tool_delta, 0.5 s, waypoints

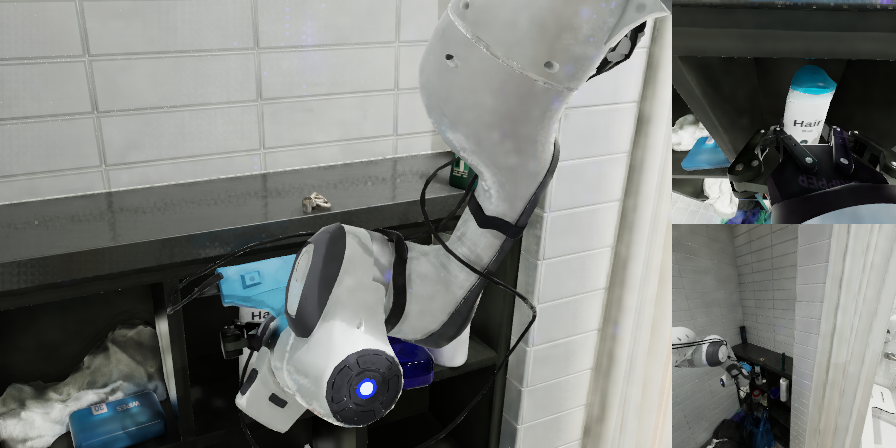R -106 414 716, -38 31 87, 92 0 40, 64. Camera 545, 0 36 93, 100 1 0

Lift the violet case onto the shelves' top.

R498501499500500501524
